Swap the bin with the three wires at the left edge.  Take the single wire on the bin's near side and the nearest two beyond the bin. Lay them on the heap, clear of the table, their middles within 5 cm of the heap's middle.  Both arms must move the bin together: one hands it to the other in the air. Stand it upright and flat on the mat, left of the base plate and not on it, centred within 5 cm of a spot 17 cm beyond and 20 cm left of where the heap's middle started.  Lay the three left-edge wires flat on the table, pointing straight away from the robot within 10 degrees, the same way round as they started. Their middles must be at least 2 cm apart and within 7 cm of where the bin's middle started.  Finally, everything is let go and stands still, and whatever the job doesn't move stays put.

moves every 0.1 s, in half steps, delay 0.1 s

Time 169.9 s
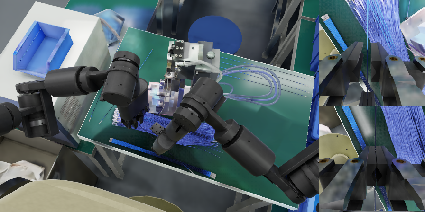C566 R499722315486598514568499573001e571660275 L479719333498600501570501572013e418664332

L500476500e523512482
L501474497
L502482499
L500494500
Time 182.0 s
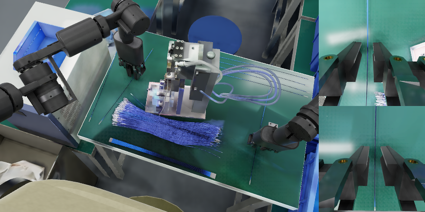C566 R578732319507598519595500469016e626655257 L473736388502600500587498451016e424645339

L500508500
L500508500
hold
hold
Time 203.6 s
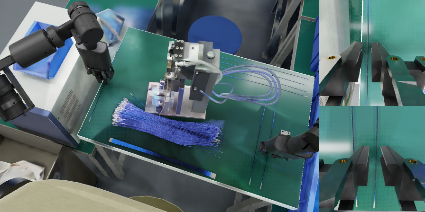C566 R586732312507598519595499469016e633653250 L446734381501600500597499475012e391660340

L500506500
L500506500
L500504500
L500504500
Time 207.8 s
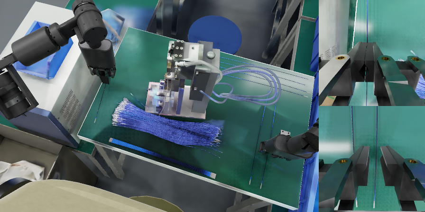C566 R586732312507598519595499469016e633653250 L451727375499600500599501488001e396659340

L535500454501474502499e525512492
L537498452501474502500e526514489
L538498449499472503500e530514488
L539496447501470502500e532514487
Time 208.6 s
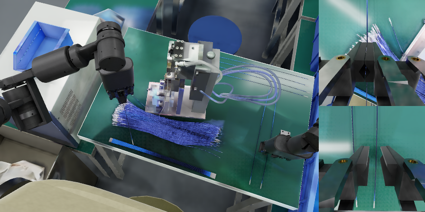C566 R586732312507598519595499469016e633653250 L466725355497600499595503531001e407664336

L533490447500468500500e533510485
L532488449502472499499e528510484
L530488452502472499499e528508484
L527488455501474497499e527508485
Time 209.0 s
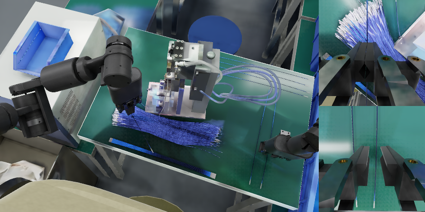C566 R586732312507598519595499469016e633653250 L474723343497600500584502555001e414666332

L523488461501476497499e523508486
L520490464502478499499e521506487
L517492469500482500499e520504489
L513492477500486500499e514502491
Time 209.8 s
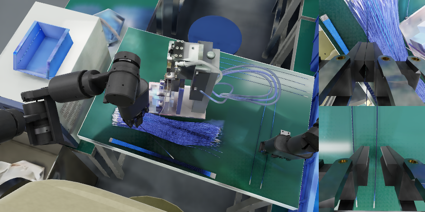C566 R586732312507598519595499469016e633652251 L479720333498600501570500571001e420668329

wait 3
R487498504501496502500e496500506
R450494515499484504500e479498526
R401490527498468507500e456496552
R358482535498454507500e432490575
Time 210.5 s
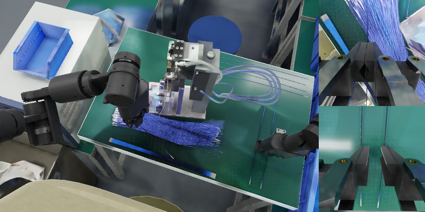C566 R580731314504598519597501476016e630652254 L480720333498600501570500571001e420668329

R330474533498444507500e413482586
R311466527500438506500e397472589
R305460514501434504500e385462585
R308458501504432501500e377454575
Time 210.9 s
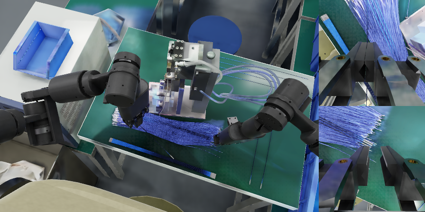C566 R538725321490598516597505525016e608646272 L480720333498600501570500571001e420668329

R323460487506436498500e379450559
R346464480505442496500e384450545
R374470477504450494500e398456530
R406478478504464494500e422466518
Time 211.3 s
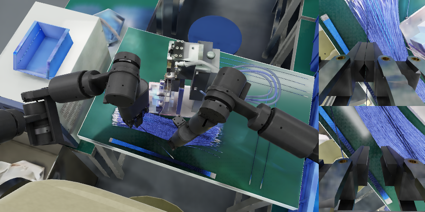C566 R506717318486598515577502564016e587638283 L480720333498600501570500571001e420668329

R444488485503478497500e454480509
R481496494502492499500e486492503
hold
hold
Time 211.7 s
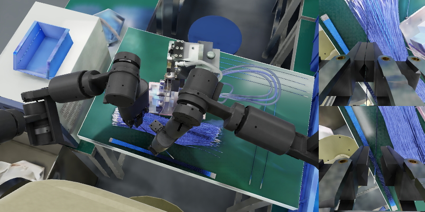C566 R498716315485598514570500571016e578634285 L480720333498600501570500571001e420668329

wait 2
R501514502e499508498
R501542502500504500500e499524496
R501546502e498526494
R499524498e499514496
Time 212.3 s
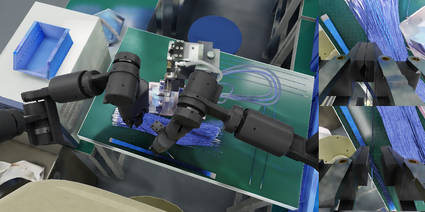C566 R499722316487598515571499570016e578636284 L480720333498600501570500571001e420668329

R499504498
hold
hold
hold
R500500500500502500484
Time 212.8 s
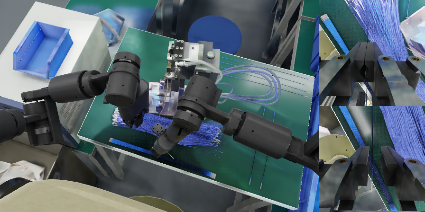C566 R499723315487598515571499570016e578638284 L480720333498600501570500571001e420668329

R500500500500502500484
R500500500500500500492
hold
hold
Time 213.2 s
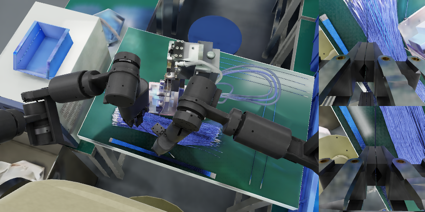C566 R499723315486598515572499570001e578638284 L480720334499600502570500572001e420668329

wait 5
L500502500500498500514
L500500500500498500509
L500500500500500500508
hold
hold
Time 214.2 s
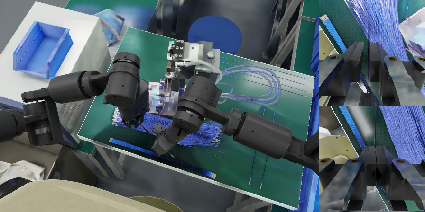C566 R499723315486598515572499570001e578638284 L479720334498600502570500572009e420668328

hold
L500488500500500500524
L500476500500500500524
L503478501500500500517
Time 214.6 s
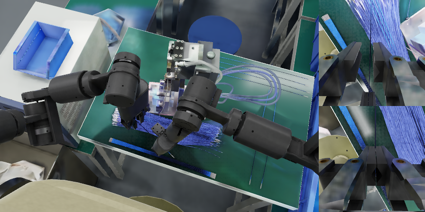C566 R499723315486598515572499570001e578638284 L479718333498600501570501572030e420667329

L503476501
L500472500
L500482500
L500494500
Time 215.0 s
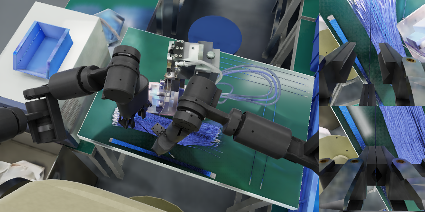C566 R499723315486598515572499570001e579638284 L479714333498600501570501572032e422665329

hold
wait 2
R507500502e506500500
R528500501497496499499e525498498
R559500499497490497499e549496496
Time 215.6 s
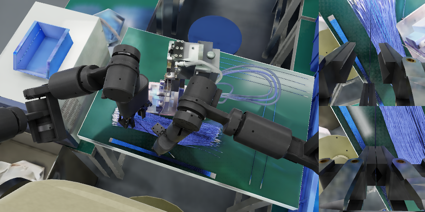C566 R500723315486598515571499570001e580638284 L479714333498600501570501572032e422665329

R588498498496486495499e573494492
R610492495494484496499e592490484
R626488487492482496499e608486475
R640482479492478496499e618482463
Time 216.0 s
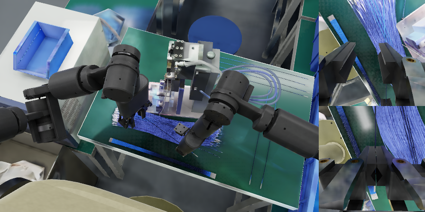C566 R520722314488599509562500579001e596636281 L479714333498600501570501572032e422665329

R647476466493476498499e625478450
R649470455494476500499e626474435
R645466441494474500499e622470424
R635462432494474502499e612468412
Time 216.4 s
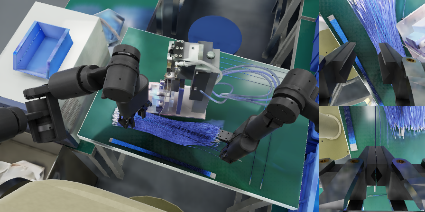C566 R554716304488599501542505591001e624631267 L479714333498600501570501572032e422665329

R622460424495474504499e603468403
R608460418497476505499e590470398
R592462417497478505499e575472397
R577466420497480505499e559476405
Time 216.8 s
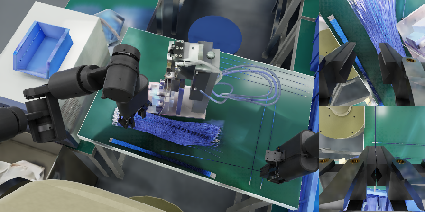C566 R576707286484599495522509597001e643625248 L479714333498600501570501572032e422665329

R560470427499482504499e545480413
R545476439499486504499e532484426
R529482454499490503499e520488447
R516490473e511492469
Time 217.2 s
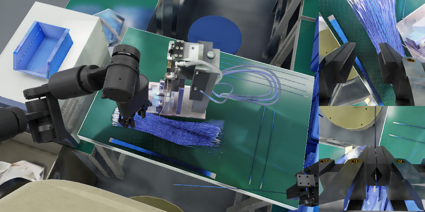C566 R586702273482598492510510599001e650621233 L479714333498600501570501572032e422665329

R506496492e504498486
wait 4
R500500500e501500497
R503504501500504500499e501502497
R503508503499510498499e500504500
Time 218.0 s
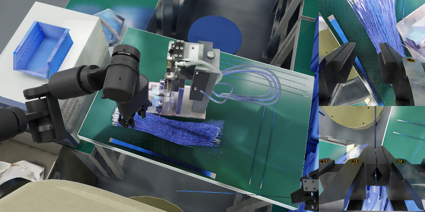C566 R587701272482598492511510599001e651621231 L479714333498600501570501572032e422665329

R504512505499514496499e499504504
R505516509500518494499e498506507
R506518511500524494500e496508508
R506520511498528494499e497510509
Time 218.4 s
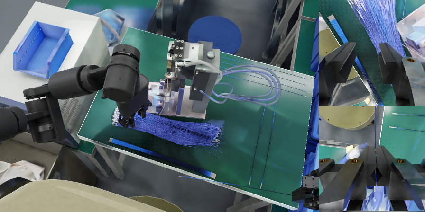C566 R589704274485599494524509597001e651621231 L479714333498600501570501572032e422665329

R506522513497530492499e496512512
R507526515499534492499e496512512
R506528517501536491499e495512510
R506528519501538491499e496514512
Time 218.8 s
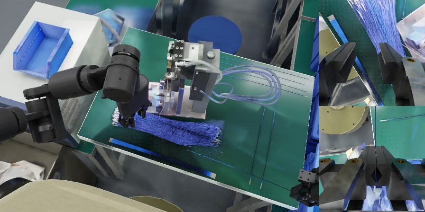C566 R590708277489599497548508587001e650624233 L479714333498600501570501572032e422665329

R506528517502540493499e495516510
R506528517502542493499e495516510
R504530520504542492499e493518511
R503530520504542494499e493518511
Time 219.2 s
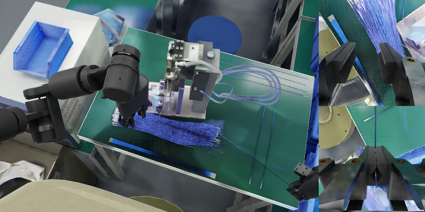C566 R592715282496600502577502564001e649627236 L479714333498600501570501572032e422665329

R503528520505544496499e494518508
R503528520507544496500e493518511
R503528520507542496499e493518511
R500526519506540498499e491518511
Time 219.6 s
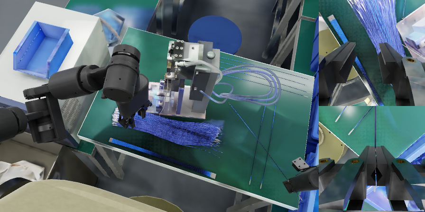C566 R592720286500600507592498538001e648631238 L479714333498600501570501572032e422665329

R498524520508540499499e492518509
R498524520508540499500e492518509
R497522518508538499499e491518509
R495520516509536501499e492516509
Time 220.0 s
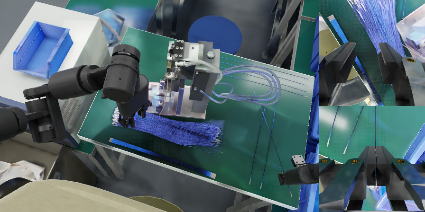C566 R592726291504599513600495504001e646635240 L479714333498600501570501572032e422665329

R495518516507532502500e492516507
R496516514507528502499e492514509
R494514513507526502500e494512506
R496510514507524502499e494512506
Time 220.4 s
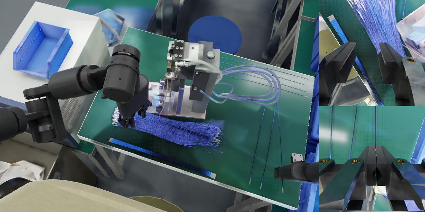C566 R591729294506598517598497480001e645638241 L479714333498600501570501572032e422665329

R497510509505520503499e495510504
R496508508503514501499e495508504
R496506506503510501499e497506503
R497504503503506501500e498502501
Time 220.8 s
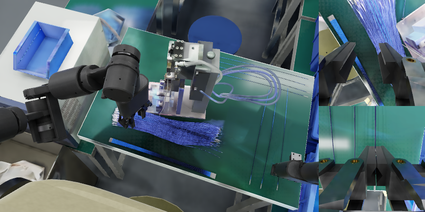C566 R590731296507598519595499469001e644639242 L479714333498600501570501572032e422665329

Re500500500
hold
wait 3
R500508500
R502516499
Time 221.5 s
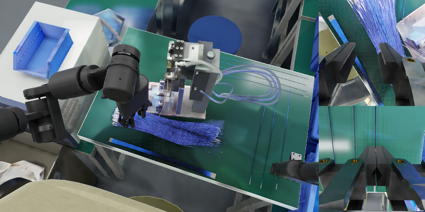C566 R590732296507598520595500468001e644640242 L479714333498600501570501572032e422665329

R500518500
R500516500
R499514498e500490506
R499512498e501486508
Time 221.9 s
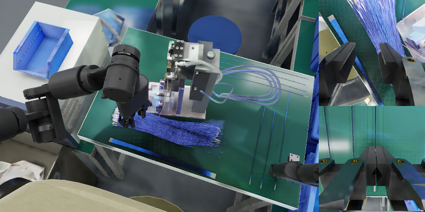C566 R590736295507598519595499468001e643641242 L479714333498600501570501572032e422665329

R501508502
R501506502
hold
R500500500500500500514
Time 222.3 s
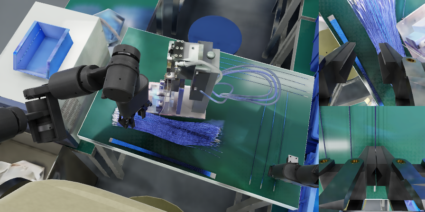C566 R590737295507598519595500468001e643640243 L479714333498600501570501572032e422665329

R500500500500500500510
R499500498500500500509
hold
hold
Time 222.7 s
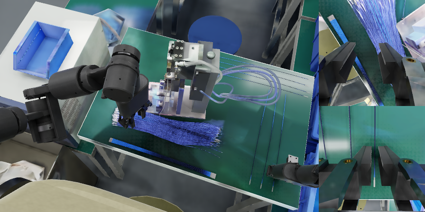C566 R590737295507598519595500468010e643640243 L479714333498600501570501572032e422665329

hold
R500488500500500500540
R500476500500500500540
R500474500500500500540
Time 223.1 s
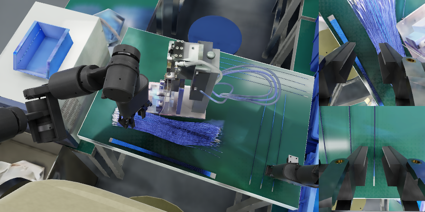C566 R590735295507598519595499468039e643639243 L479714333498600501570501572032e422665329

R501476502500500500538
R501486502500500500526e501478508
R498496501500500500515e500484506
hold
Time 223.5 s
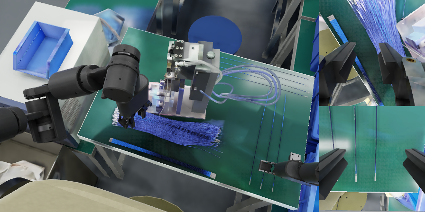C566 R590732295507598519595499468076e644636244 L479714333498600501570501572032e422665329

hold
hold
L496502506500502500500e493498504
L480502521501508502500e480494515
L459502541499514504500e461484528
